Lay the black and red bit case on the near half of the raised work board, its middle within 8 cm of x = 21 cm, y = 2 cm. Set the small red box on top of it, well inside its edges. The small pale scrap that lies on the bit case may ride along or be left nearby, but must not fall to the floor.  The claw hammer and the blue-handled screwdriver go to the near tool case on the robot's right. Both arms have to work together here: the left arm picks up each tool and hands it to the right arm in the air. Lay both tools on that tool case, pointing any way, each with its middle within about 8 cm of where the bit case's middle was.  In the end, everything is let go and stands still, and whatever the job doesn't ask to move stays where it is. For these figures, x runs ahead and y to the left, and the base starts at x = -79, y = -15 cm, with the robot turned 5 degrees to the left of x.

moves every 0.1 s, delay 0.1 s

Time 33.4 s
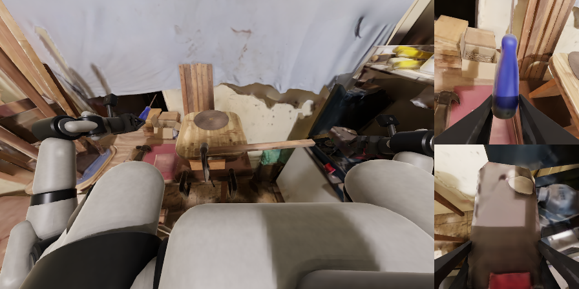C545 R646592343506571571600499493074e596594255 L416576365530546583593467485031e421581253

R470490513500488501490 L523475507506509497490
R470490513500488501490e513490495 L523476507505509497490
R469489515500488500490e515488496 L525475507506509497490
R484493508500494499490 L515480505505506498490
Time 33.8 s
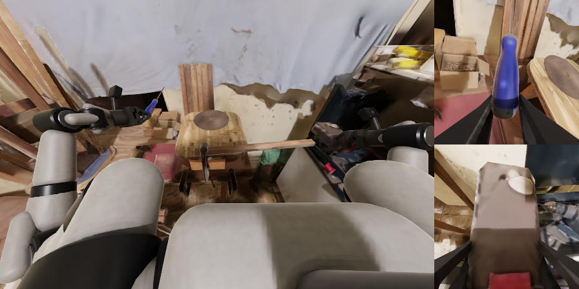C545 R630588351489571570599500516074e600592254 L426568368543539581588464471031e420579256

R485494506500495500490 L515483503504506498490
R478492510500492501490 L520482503504508497490
R469488514500489500490 L524477504506509496490
R479489510501492500490e510489502 L516481504505506497490
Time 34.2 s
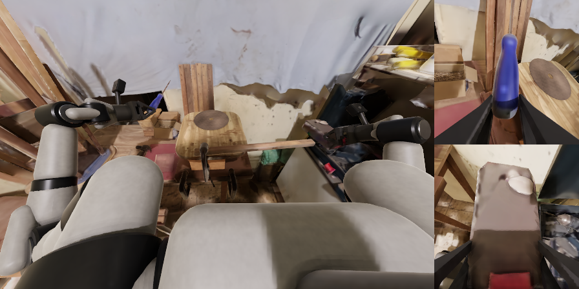C545 R623587354483571568597500524074e602589255 L431564369550535579585462463031e419577258

R482490509501493500490e511488501 L516483503504506497490
R479491510500492500490 L520481502505508497490
R471490512500489500490 L524477503506509496490
R480490509501493500490 L516482502505506498490
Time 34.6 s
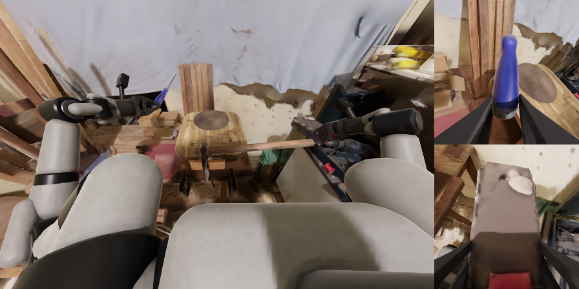C545 R612585358473571565593501538074e606586257 L438559370558530575580461454031e419576260

R481489508501493500490 L516483501505507498490
R475490510500491500490 L520482501505508497490
R467489513500488501490 L523479502505509496490
R479489508501493501490e508487507 L516483501504506497490
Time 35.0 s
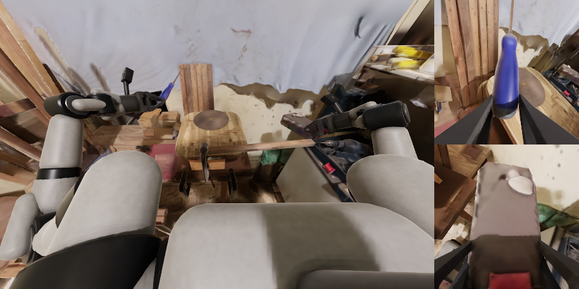C545 R599582363463572559585501552074e607582261 L446553370567524570573460444031e418574262

R481489507501494500490e508486506 L516483501505506497490
R478491509500492499490 L520483500506508496490
R469489511500489500490 L524480500506509496490
R482490507501494501490 L515484500504506497490
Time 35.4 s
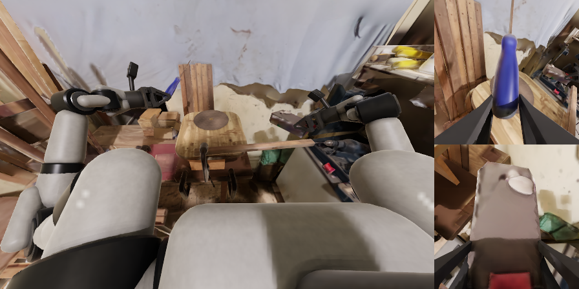C545 R587579366455572554577500564074e609578265 L453549371574519564566460436031e418573264

R484490507501494500490 L516484500505506497490
R476493508500492501490 L521482499506507496490e505502509
R467491509500489501490 L524481499506509495490
R481490507501494501490 L516485499505506497490
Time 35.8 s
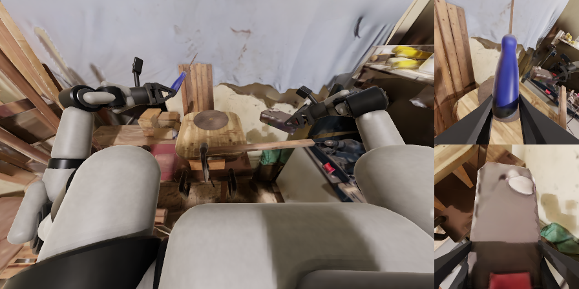C545 R576577368449572547568500574074e610574269 L460545370581512558558460428031e419573267

R482489506501494501490e503487510 L515485500505505497490
R475493506499492501490e502486512 L518484499505507496490
R467493505499489501490 L524481498506509496490
R481491505501494501490 L515485499505505497490
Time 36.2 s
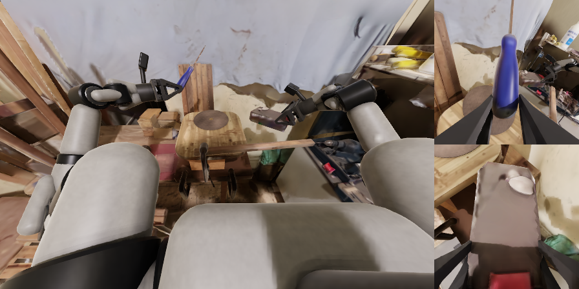C545 R564575369443572539557501582074e610570274 L467541370586506551549462422031e420572270

R482490504501494501490 L515486499505505497490
R474494502500491501490 L520485499506507496490
R464493501500488501490 L524482498507508495490
R478492502500493502490 L515485498505505497490
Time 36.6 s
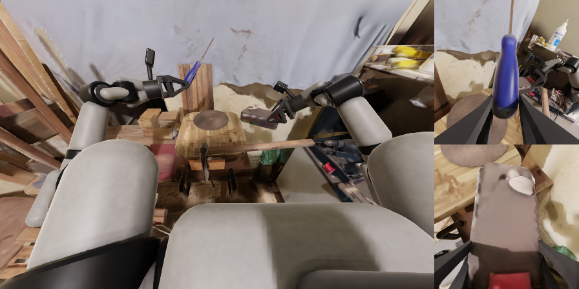C545 R553574369438572531545500589074e608567278 L475537369590500544541464416031e422572272

R480491501501494501490 L515487498505505497490
R475495499500493501490 L519485497506507496490
R464496496499489501490e495489513 L524483497506508494490
R477494499500493502490e497490509 L515486499505505496490
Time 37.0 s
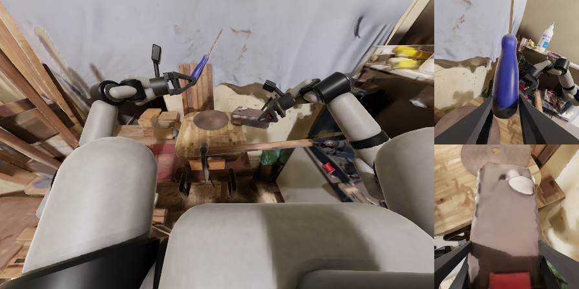C545 R544573368435572524535500594074e607565282 L481534368593495537533466412031e423572275

R482492499501494501490 L515486498505505496490
R478497495500493501490 L518486497506506496490
R467499489499490501490 L524484496506508495490
R477497493500494502490 L516486497505505496490
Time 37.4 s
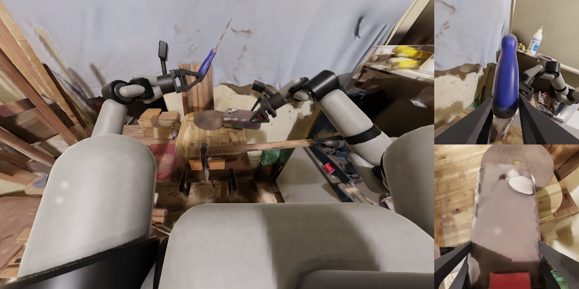C545 R533573365432572516523501597074e605562285 L488531368595489530525468408031e425573278

R479495492501494501490 L515486497505505496490
R476497487501493501490 L520486496506506495490
R467499480500490501490 L525484495506508494490
R477498487500493502490 L516487497505505495490
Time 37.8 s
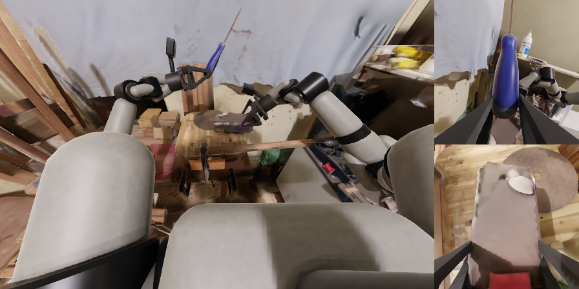C545 R521574358431572507510501599074e603562287 L496527366596481520514472405031e429573281

R481497489500495501490 L515486497505505495490
R479499486500494501490e497495504 L518486496505506495490
R474500481500492501490e497495505 L521486495505506495490
R479499486500494501490 L516487496505504495490e514504509
